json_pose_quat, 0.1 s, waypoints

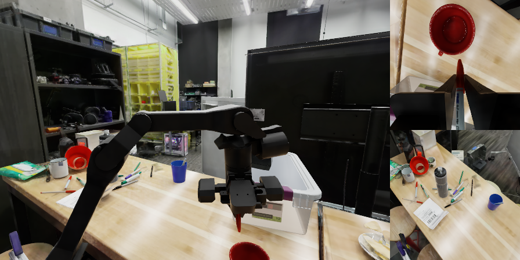R 299 -294 153, 19 1 -98, -45 89 -8, 9. Camera -113 -427 442, 83 52 -19, 53 -85 0
{"arm": {"position": [0.299, -0.294, 0.153], "rotation": [0.096, -0.236, 0.967, -0.019], "gripper": 0.009}}

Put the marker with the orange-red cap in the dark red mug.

{"arm": {"position": [0.287, -0.304, 0.147], "rotation": [0.094, -0.198, 0.976, -0.003], "gripper": 0.000}}
